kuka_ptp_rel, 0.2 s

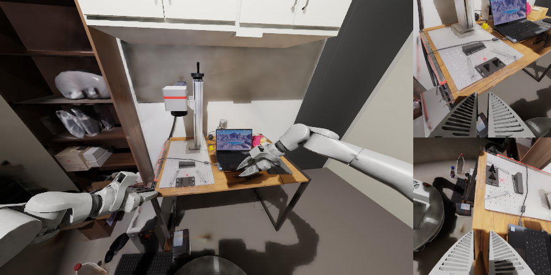R joints -12 -70 -42 -109 13 -10 66, 523 -163 161, 19 55 -82, 93 17 33, 27. L joints 94 38 -40 -149 -41 63 -22, 408 281 143, 65 -32 -69, -46 -89 -2, 19. Base. Camera 44 24 656, 87 1 -50, 1 -100 0

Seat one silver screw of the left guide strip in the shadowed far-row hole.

R: GRIP(27.5)
L: GRIP(18.6)
SET_base({forward 7.1, left 7.3, turn_left -0.70})
